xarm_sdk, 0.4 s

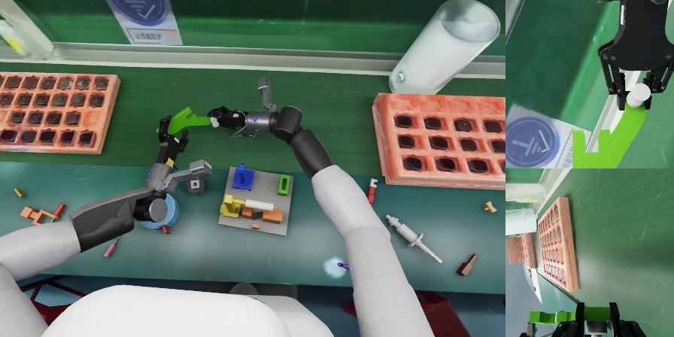R 560 105 109, 28 85 -45, -17 -41 -89, 24. L 511 208 133, 99 -9 -14, -17 -41 -89, 66. Camera 142 -32 841, 33 1 -94, 4 -100 0
right.set_servo_cartesian([560.1, 105.2, 109.4, -116.6, 1.9, -19.0])
right.set_gripper_position(289)
left.set_servo_cartesian([510.8, 208.4, 132.7, -99.2, -25.1, -91.3])
left.set_gripper_position(802)

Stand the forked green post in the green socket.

right.set_servo_cartesian([560.1, 105.3, 109.7, -116.6, 1.9, -19.0])
right.set_gripper_position(83)
left.set_servo_cartesian([489.6, 211.4, 140.4, -99.2, -25.0, -91.3])
left.set_gripper_position(810)
